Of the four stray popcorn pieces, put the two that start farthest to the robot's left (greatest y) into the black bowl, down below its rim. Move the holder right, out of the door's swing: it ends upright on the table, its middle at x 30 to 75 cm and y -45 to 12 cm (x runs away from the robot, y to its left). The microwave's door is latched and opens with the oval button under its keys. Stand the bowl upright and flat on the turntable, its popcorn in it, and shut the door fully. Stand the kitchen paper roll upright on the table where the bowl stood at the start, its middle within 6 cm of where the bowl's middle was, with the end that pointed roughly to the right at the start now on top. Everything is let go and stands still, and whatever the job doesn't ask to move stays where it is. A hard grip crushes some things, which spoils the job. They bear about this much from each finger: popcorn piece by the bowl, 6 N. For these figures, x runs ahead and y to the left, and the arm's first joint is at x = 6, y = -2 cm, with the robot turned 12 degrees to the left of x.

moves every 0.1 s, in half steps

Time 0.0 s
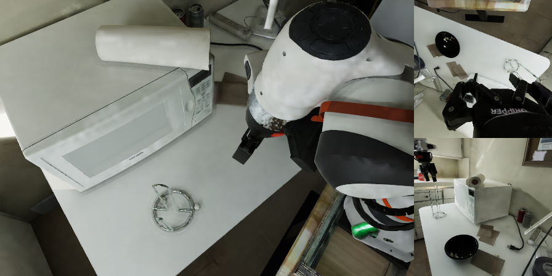C563 R523630316495599516445511417088e640540273

R473504488498492499461
R448508477497484497461
R421510467493476496465
R402510461491472495474
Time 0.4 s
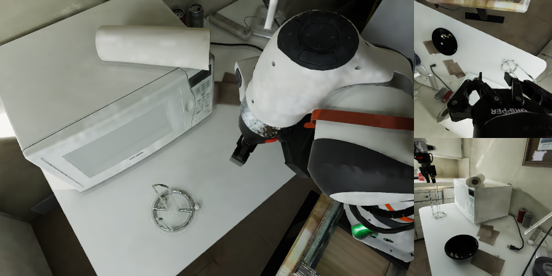C563 R518631313495599515451510414061e636539275

R395510463490472494484
R390510462490470494493
R389512464490470494500
R391510465490470494500
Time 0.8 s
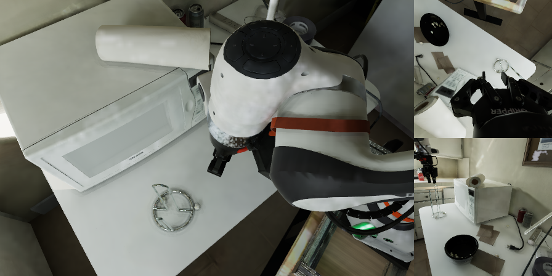C563 R506633307495599510463508408049e624536281

R391510465492470494500
R388510465492470494500
R392510466492470494500
R395508469492470494500
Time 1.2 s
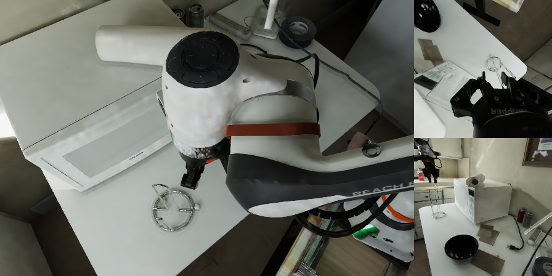C563 R492635300496600505475504403049e610536287

R404508474495472493500
R416504479495474493500
R429502482496478492500
R445500488498482493500
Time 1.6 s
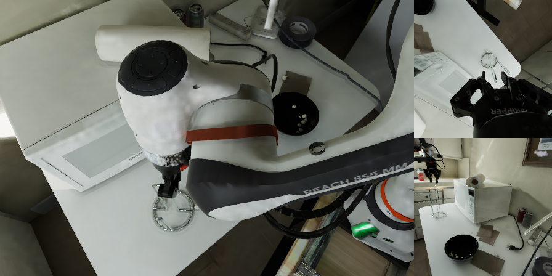C563 R481637296497600502486501401049e600537292

R454498490500486494500
R462496492500486494500
R467494493500488494500
R470494495500488494500
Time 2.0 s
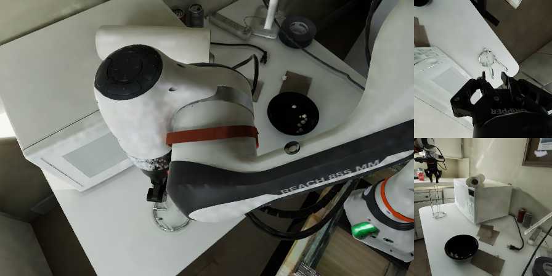C563 R477638294498600500490500400049e594539294

R471494497501490496500
R473496498501490496500
R474496496501490496500
R480494499501490496500
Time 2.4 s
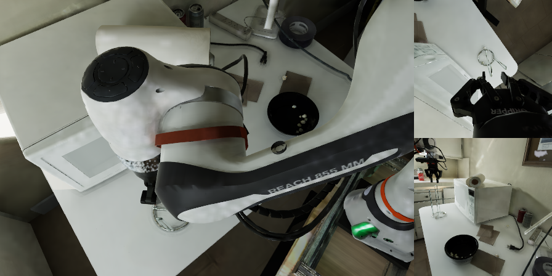C563 R474638293498600499493499400049e592540295

R484494500501492496500
R489492504501494496500
R492492504503494497500
R493492505503494497500
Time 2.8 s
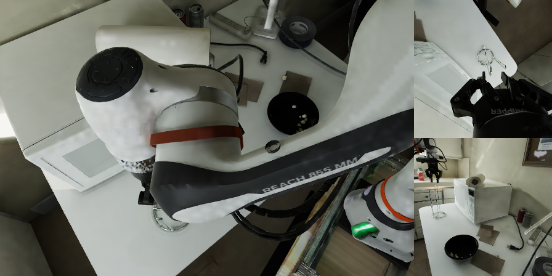C563 R473638293499600499494499400049e590540296

R493492505503494497500
R493494502
R493496502
hold
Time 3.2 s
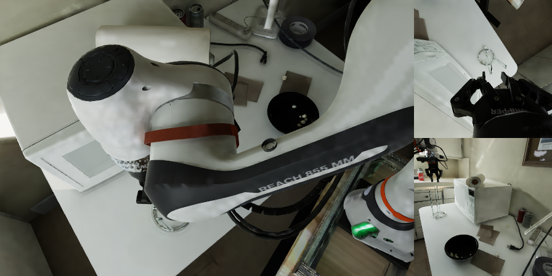C563 R472637294500600500496500400049e589540296

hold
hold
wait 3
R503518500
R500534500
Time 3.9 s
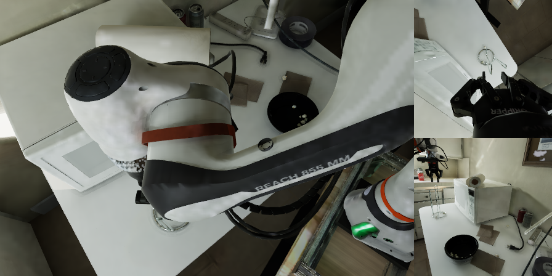C563 R472638294500600500497500400049e588541296

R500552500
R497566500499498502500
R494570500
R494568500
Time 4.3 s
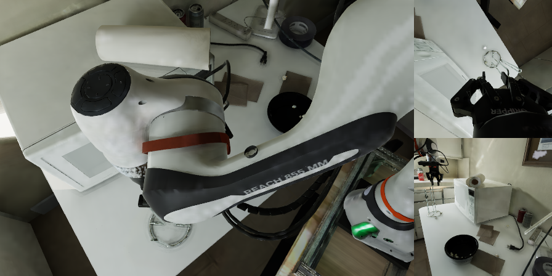C563 R472646294502600499498499400049e585542298

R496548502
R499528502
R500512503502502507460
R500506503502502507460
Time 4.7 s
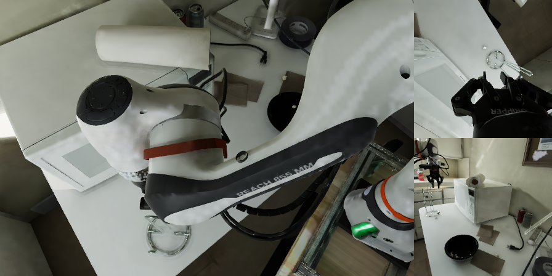C563 R471650293502600499498499400041e583543299

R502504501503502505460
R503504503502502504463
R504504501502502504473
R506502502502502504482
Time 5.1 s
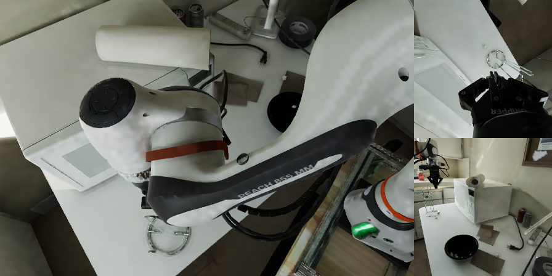C563 R471651293501600499499499400004e583543299

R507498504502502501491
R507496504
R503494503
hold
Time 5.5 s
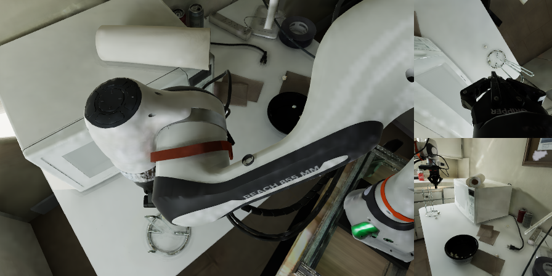C563 R472650294500600500498500400000e585543298

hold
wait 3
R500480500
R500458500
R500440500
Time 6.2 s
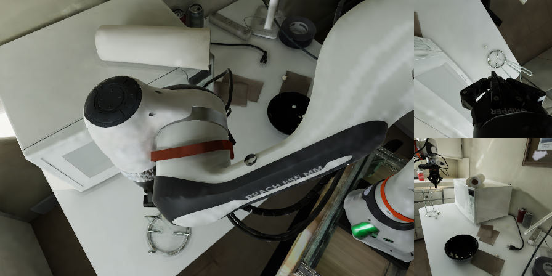C563 R472648294500600501498501400000e585542298

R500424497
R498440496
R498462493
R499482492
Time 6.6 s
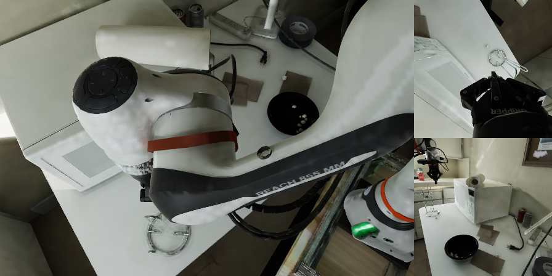C563 R472640295499600503498503400000e588541296

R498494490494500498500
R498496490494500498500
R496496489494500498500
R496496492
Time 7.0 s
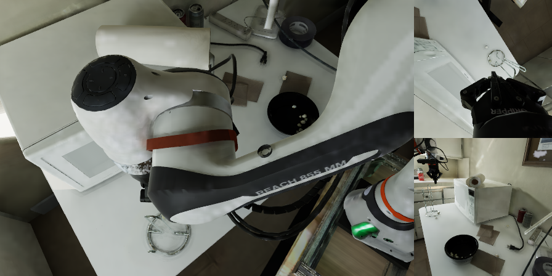C563 R472640294500600502497502400000e588541296

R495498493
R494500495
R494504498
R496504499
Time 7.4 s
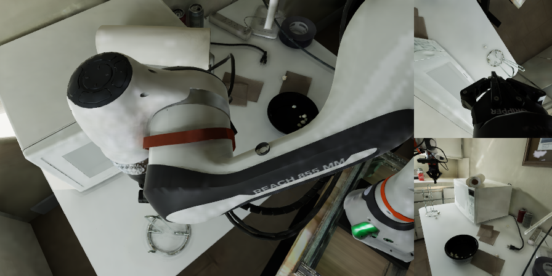C563 R472639294500600500497500400000e588541297

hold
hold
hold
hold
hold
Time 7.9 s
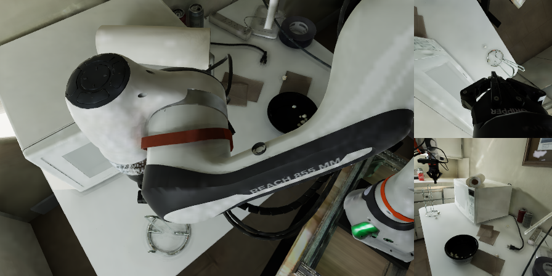C563 R471640293500600500498500400000e587541297

R486472498500500500540
R471446497500500500540
R476452469500502500540
R485470450500504500537
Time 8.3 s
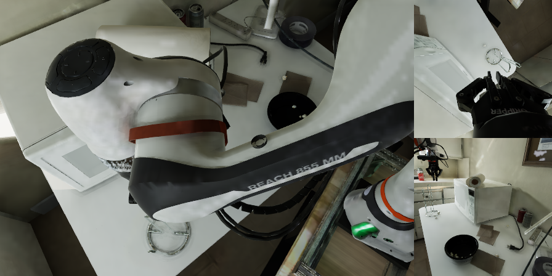C563 R469634292500600500498500400025e587542297

R496494436500504500529
R503508437500508500520
R506510447500508500511
R504508467501508498500
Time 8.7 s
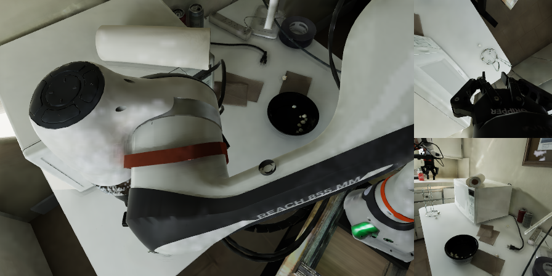C563 R469633283500600499499499400050e586542295

R505512478503508500500
R504516483503508500500
R504518483502508501500
R504520483502508501500
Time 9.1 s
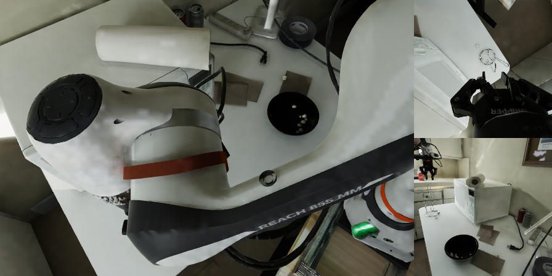C563 R469634280501600499498499400050e586542295

R506520484503508503500
R507520482503508503500
R506518484503508503500
R503516490503508503500
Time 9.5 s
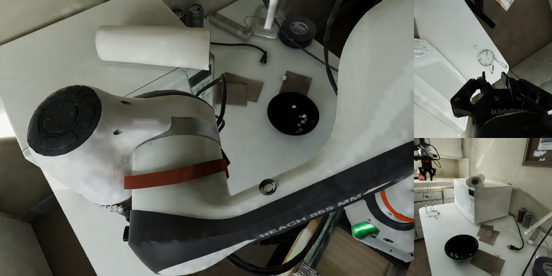C563 R470635278502600499498499400050e585542295

R501514493503508505500
R500512497503508505500
R500510497503506505500
R500510497503506505500
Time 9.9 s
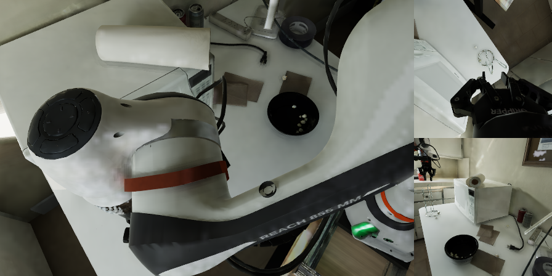C563 R470636277502600498497499400050e585542295

R500510497503506505500
R503510500505506504500
R503506503
R504500508
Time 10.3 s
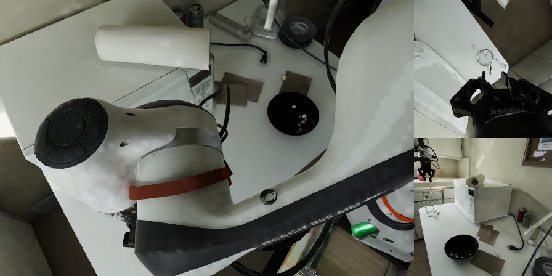C563 R470638276501600498494498400050e585542294

R502496510
R502494510
R502494507
R502498504
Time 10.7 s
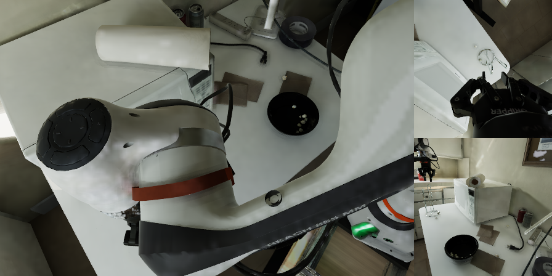C563 R470637277500600500494500400050e586542294

hold
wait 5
R498516499
R498534499
R498550499498498499500
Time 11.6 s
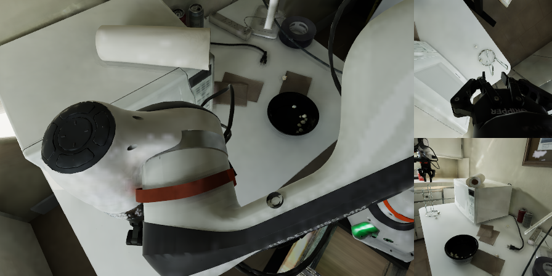C563 R471639277500600501494501400050e586542294

R497562497
R493564496
R490562497
R490542497
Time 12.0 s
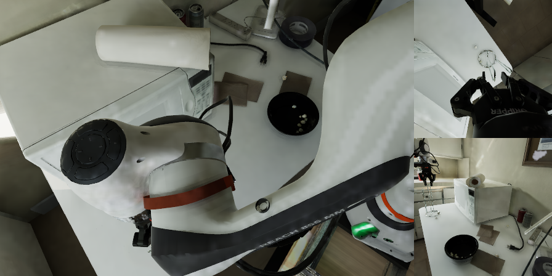C563 R471647277501600501495501400050e584543295

R493524496
R493510496499500502460
R493504496499500502460
R494504498499500502460
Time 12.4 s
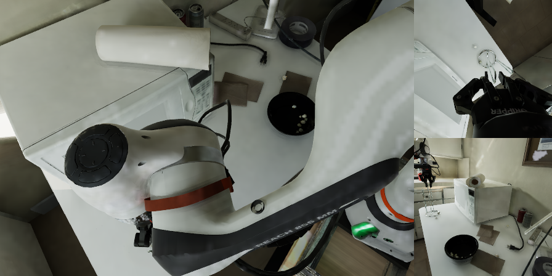C563 R471649277500600500495500400032e583543295

R494504498500500500463
R496504499500500500473
R496504499500500500482
R496504499500500500491
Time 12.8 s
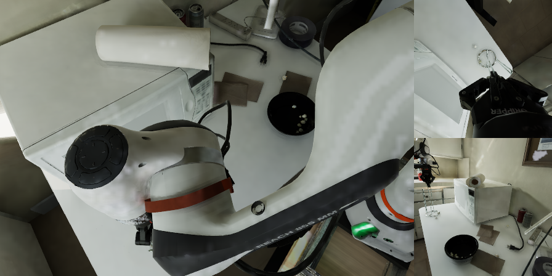C563 R471649277500600500495500400006e583543295

R496504499500500500494
R496504499500500500494
R496502502500500500494
R496502502
R496502502
R496502502
R497502500
R496488505
R495474506
R495460509
R495446509
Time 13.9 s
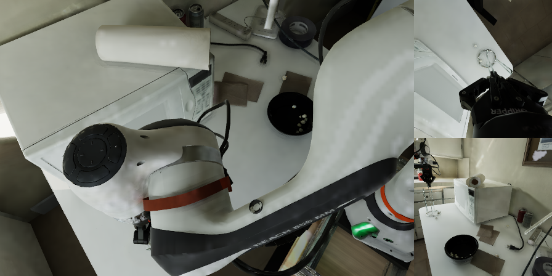C563 R469648278499600501494501400006e582544295

R498434509
R504428508
R508438506
R512450505
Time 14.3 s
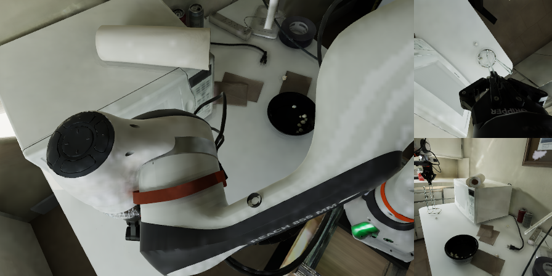C563 R467644279499600501494501400006e582543295

R516462503
R519466503
R519468503
R516470500
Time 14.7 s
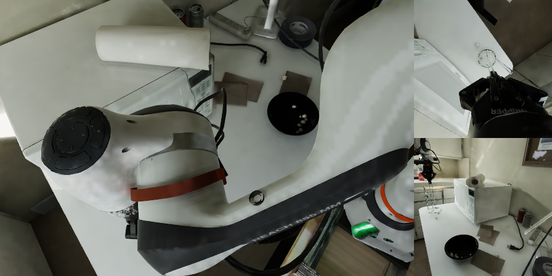C563 R468641279500600502494502400006e583543295

R513476498
R508488494
R504498493
R502504494
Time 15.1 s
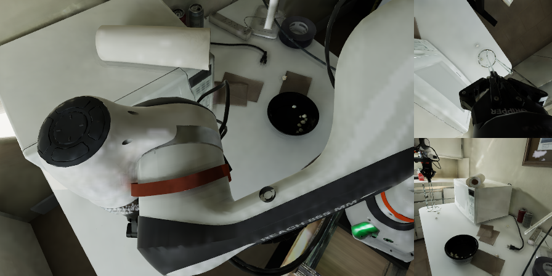C563 R469638279500600501495501400006e585542295

R500508497
R500508497
R500508500
R498508499
R498506499
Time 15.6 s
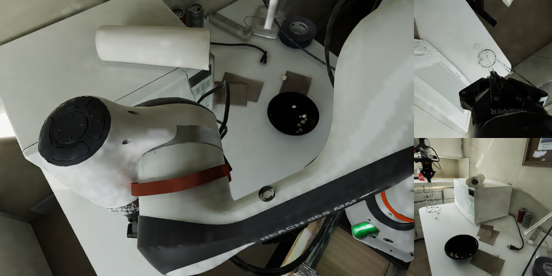C563 R469639279500600501495501400006e585542295

R498504499
hold
hold
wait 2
R520496520499504502494
